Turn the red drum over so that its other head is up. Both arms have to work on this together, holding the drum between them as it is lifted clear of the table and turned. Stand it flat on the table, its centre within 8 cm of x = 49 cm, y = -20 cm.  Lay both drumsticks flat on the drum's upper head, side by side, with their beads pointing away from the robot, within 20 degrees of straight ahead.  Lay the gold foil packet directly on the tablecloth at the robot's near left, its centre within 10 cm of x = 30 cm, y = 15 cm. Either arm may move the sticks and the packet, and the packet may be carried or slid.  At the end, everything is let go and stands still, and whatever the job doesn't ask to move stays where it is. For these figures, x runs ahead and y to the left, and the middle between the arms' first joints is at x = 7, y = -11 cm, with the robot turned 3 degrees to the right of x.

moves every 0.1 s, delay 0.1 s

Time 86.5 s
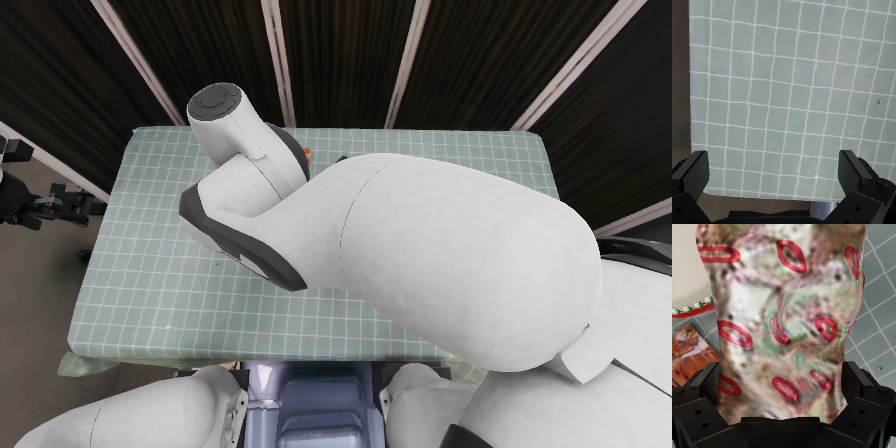C569 R460660317498600502440500420078e538549240 L369642303500600499600500506085e426547202

R437549451498489499490
R438560455497490499490e471527550
R438567457496490499490e462534552
R440570460496490499490
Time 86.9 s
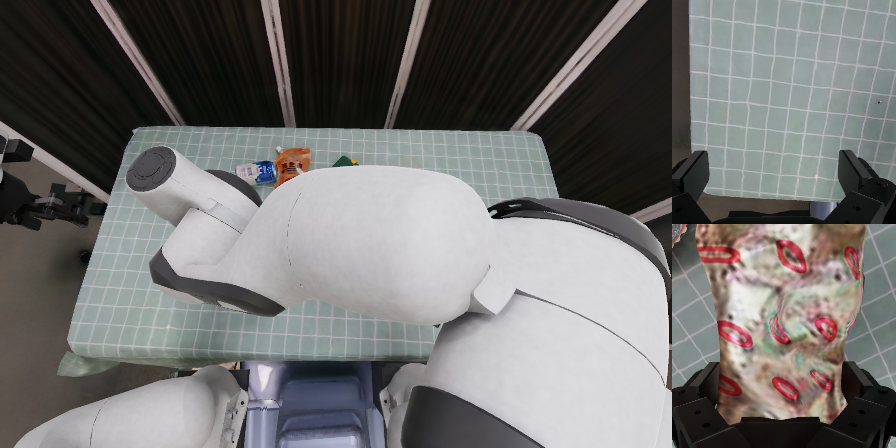C569 R439672302499600503449502414078e532554249 L369642303500600499600500506085e426547202

R442569462497491498490
R451564470498492499490
R460559477499494499490
R475549488499496499490e465531511
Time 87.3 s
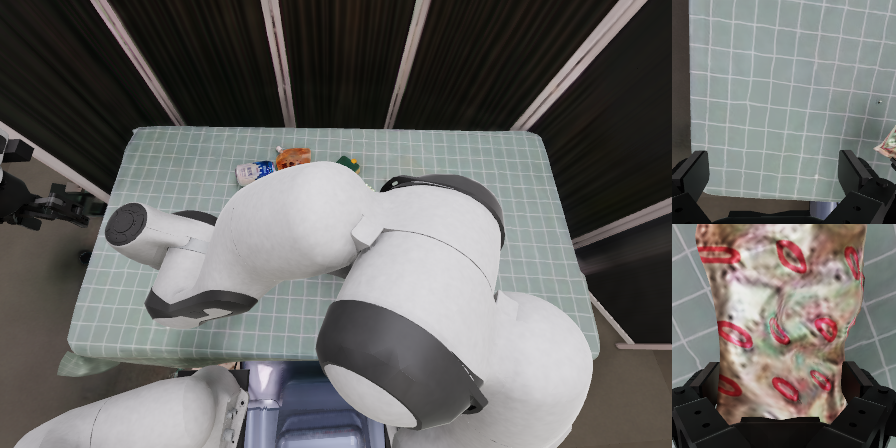C569 R422693290499600501457500410078e518566261 L369642303500600499600500506085e426547202

R487540495e472523504
R495527501
R500517502
R501508502
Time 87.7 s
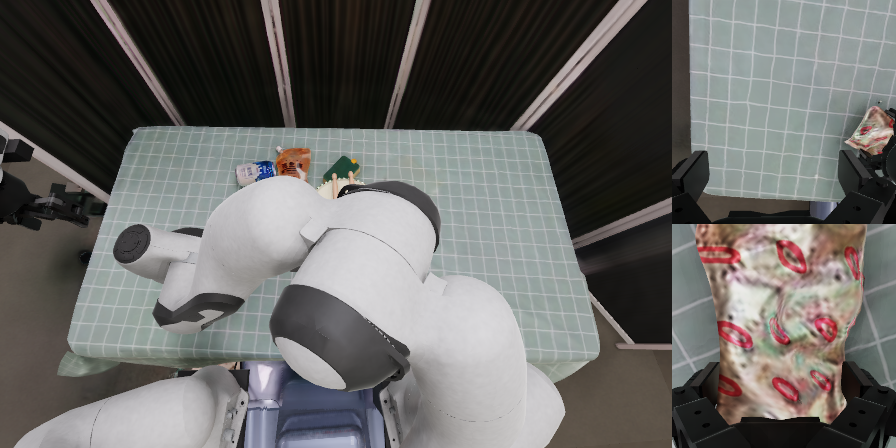C569 R416708287499600500459499409078e509575265 L369642303500600499600500506085e426547202

R502503502
R503499501e495495490
R502497500e495493487
R503496499
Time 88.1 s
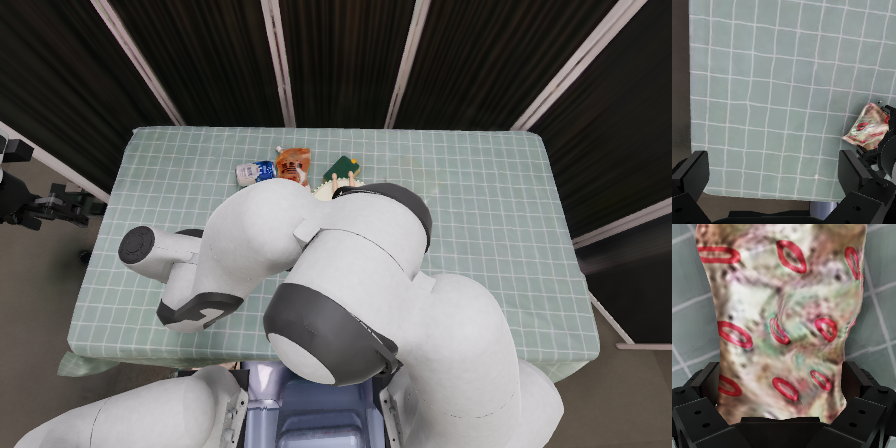C569 R416711288499600500458500409078e507577265 L369642303500600499600500506085e426547202

R505497498
R507497497
R508497497
R508497497
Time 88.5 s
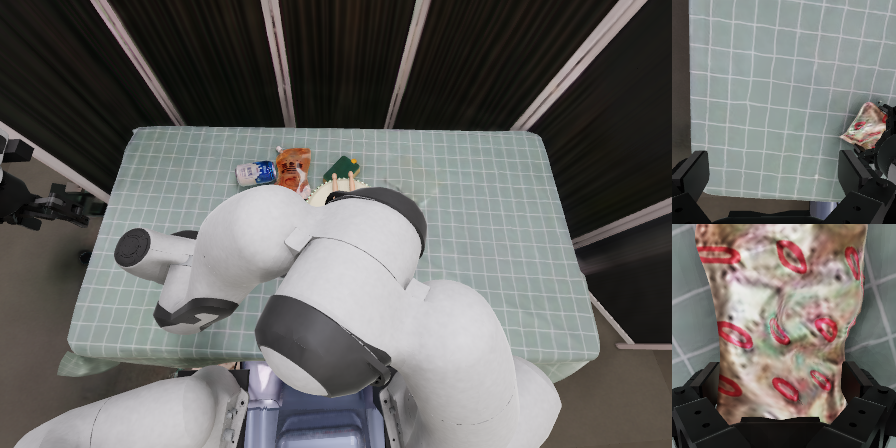C569 R415711288499600502458501409078e506577264 L369642303500600499600500506085e426547202

R508497497
R508497497
R508497497
R508497497499498499514
R508496497499498499506
R508496497499498499506
R508495497
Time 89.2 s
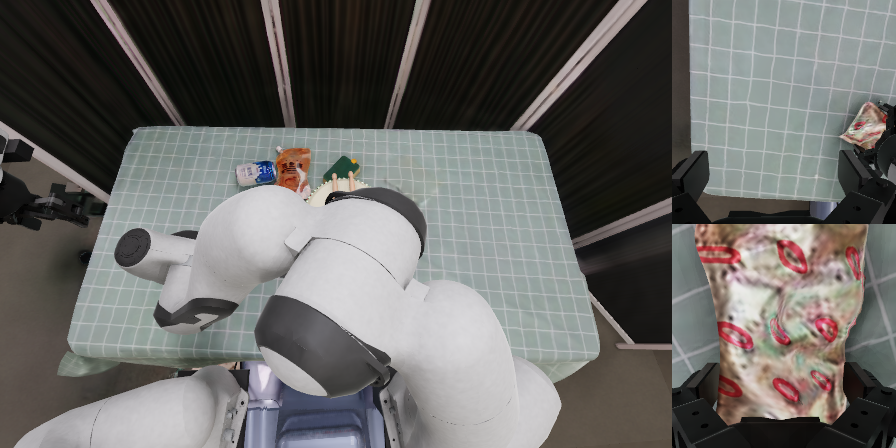C569 R415711289499600502459501409085e505577264 L369642303500600499600500506085e426547202

R508485496
R507476496e507480484
R507457497e514471478
R508440498
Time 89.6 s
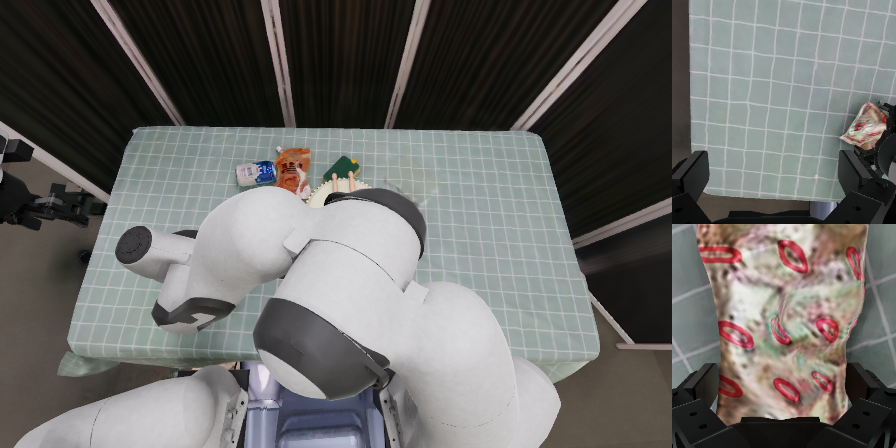C569 R415710289499600500459499409085e506576263 L369642303500600499600500506085e426547202

R510431497
R512429496
R514445493
R516462492
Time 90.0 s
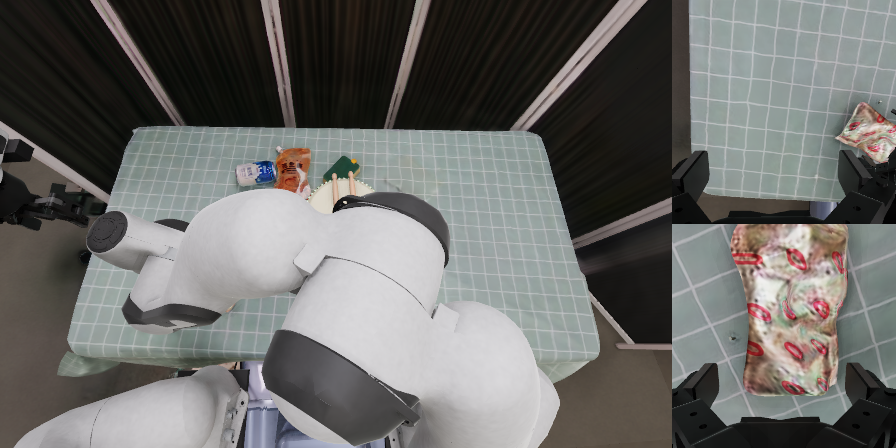C569 R413693290498600502459501409085e509569257 L369642303500600499600500506085e426547202

R516480493
R516491493
R515495494498499498500
R514495494
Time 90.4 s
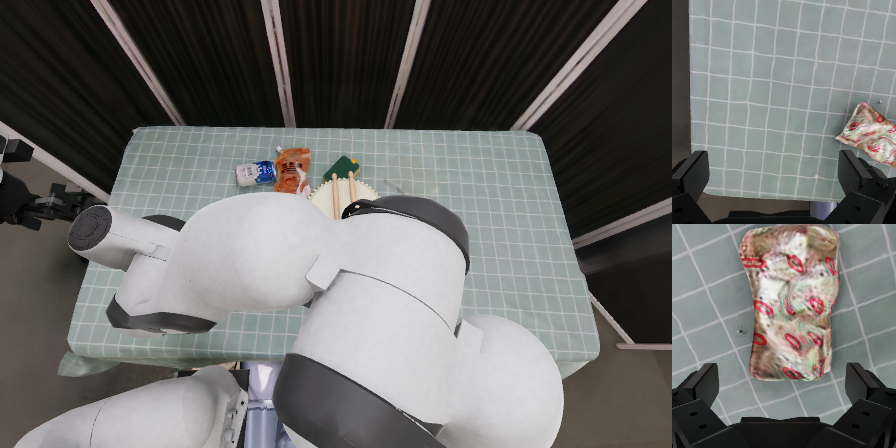C569 R413687289499600503459502409085e511566254 L369642303500600499600500506085e426547202

R512494494
R512493494
R511493495
R509493497
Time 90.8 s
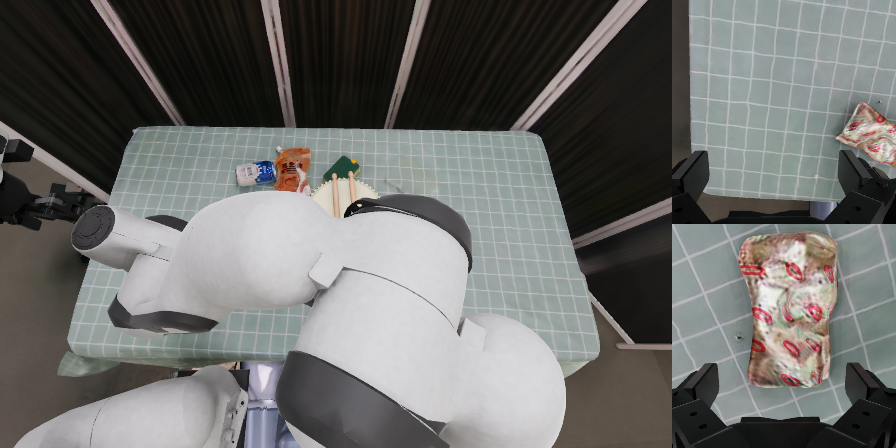C569 R415688289499600501460501408085e512565254 L369642303500600499600500506085e426547202

R506494498
R503497499
hold
R499502500
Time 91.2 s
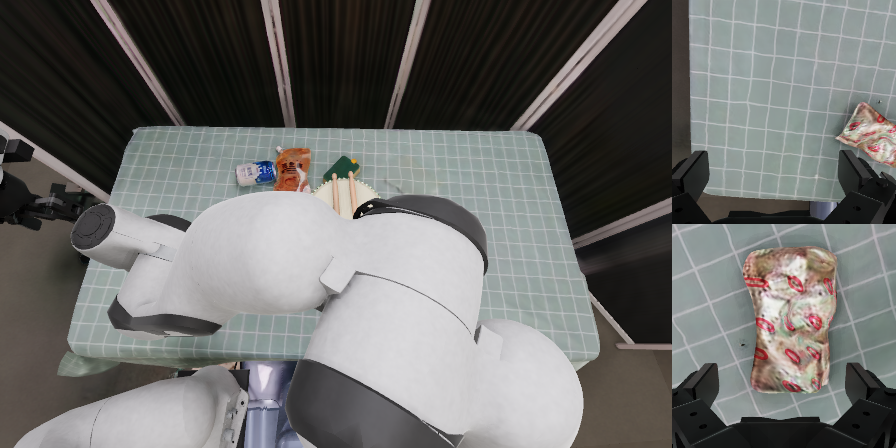C569 R417686288500600501460501408085e514563253 L369642303500600499600500506085e426547202

R498502501
R497502501
R497502501
R497502501
R497502501
R497502501
R497502501
R497502501
R497502501
R497502501
R497502501
R497501501
R497501501
R497500501
R498500501
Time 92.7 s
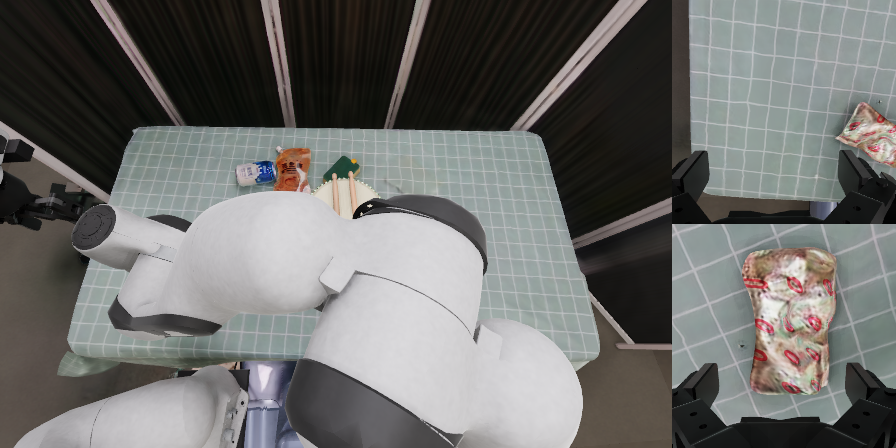C569 R417686288500600501460501408085e514564254 L369642303500600499600500506085e426547202

hold
hold
hold
hold
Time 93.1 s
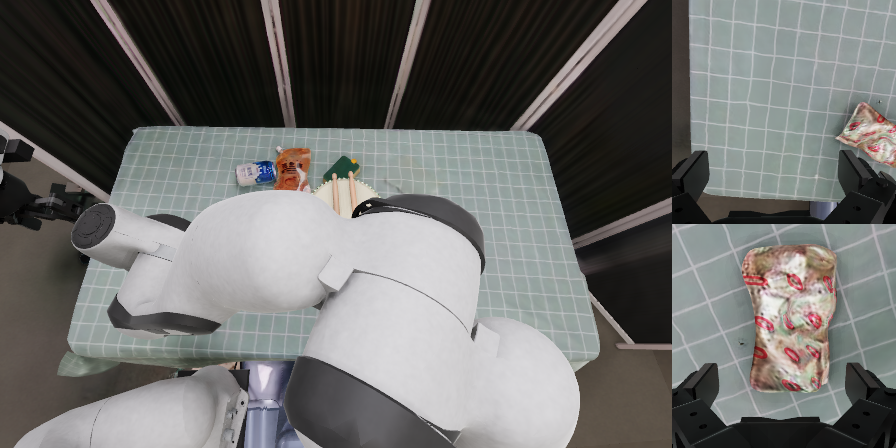C569 R417686288500600501460501408085e514564254 L369642303500600499600500506085e426547202

hold
hold
hold
hold
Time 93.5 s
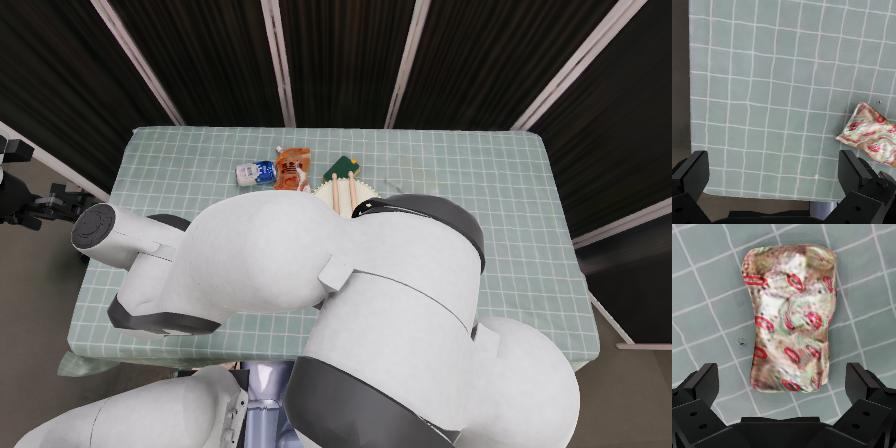C569 R417686288500600501460501408085e514564254 L369642303500600499600500506085e426547202

hold
hold
hold
hold
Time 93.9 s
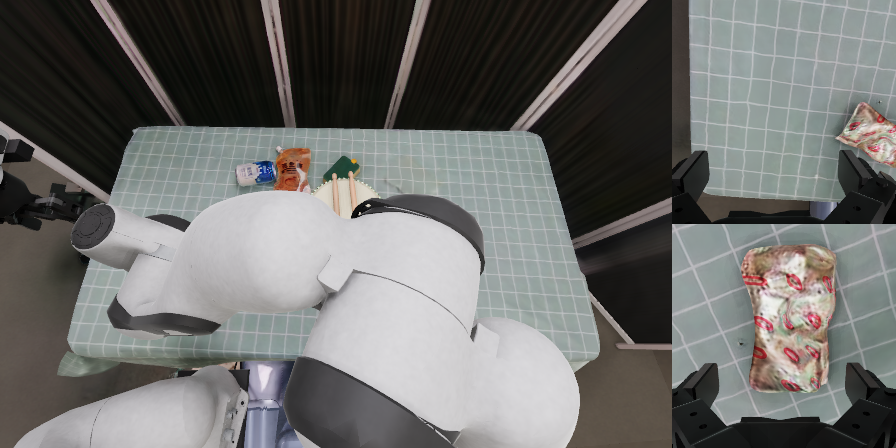C569 R417686288500600501460501408085e513564254 L369642303500600499600500506085e426547202

hold
hold
